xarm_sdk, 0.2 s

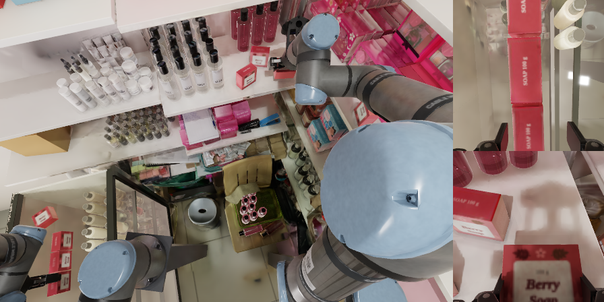R 691 -126 353, 53 9 -85, 15 -99 -1, 69. L -104 669 93, 1 -2 -100, 32 -95 2, 62. Camera 77 2 937, 41 8 -91, 10 -99 -5
right.set_servo_cartesian([691.2, -125.8, 352.9, -179.3, -32.2, 8.4])
right.set_gripper_position(670)
left.set_servo_cartesian([-104.0, 669.4, 93.2, 178.9, -0.2, 18.5])
left.set_gripper_position(603)

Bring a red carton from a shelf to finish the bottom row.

right.set_servo_cartesian([603.3, -67.4, 353.3, -176.0, -41.1, 14.9])
right.set_gripper_position(278)
left.set_servo_cartesian([-43.6, 648.1, 146.0, 175.1, -1.4, 14.5])
left.set_gripper_position(606)
